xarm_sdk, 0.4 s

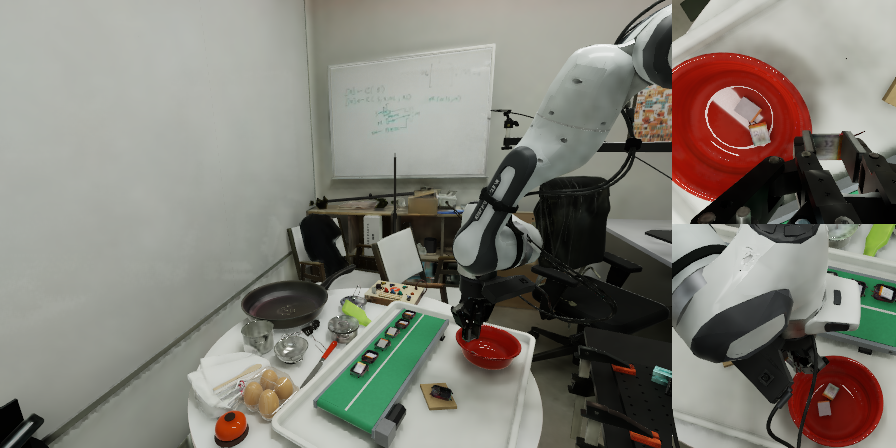R 462 -65 116, 3 1 -100, 53 85 2, 26. Camera 331 745 604, 53 -81 -24, -84 -54 -4
arm.set_servo_cartesian([462.4, -64.5, 116.3, 178.8, 1.0, 148.3])
arm.set_gripper_position(257)

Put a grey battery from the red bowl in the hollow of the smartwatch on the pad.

arm.set_servo_cartesian([468.4, -32.1, 110.9, 180.0, -0.2, 140.6])
arm.set_gripper_position(2)
